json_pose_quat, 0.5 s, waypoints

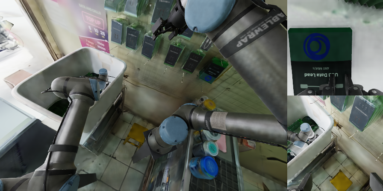R 370 -353 435, 48 3 -88, 2 -100 -2, 88. L 716 -97 -355, 0 0 -100, 68 -74 0, 19. Camera -59 -40 663, 49 -36 -80, -37 -91 19
{"right": {"position": [0.370, -0.353, 0.435], "rotation": [0.011, -0.969, -0.010, -0.247], "gripper": 0.088}, "left": {"position": [0.716, -0.097, -0.355], "rotation": [0.002, 0.932, 0.364, -0.001], "gripper": 0.019}}

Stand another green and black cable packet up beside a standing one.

{"right": {"rotation": [0.010, -0.969, -0.011, -0.246]}, "left": {"position": [0.723, -0.106, -0.358], "rotation": [0.000, 0.932, 0.363, -0.004]}}
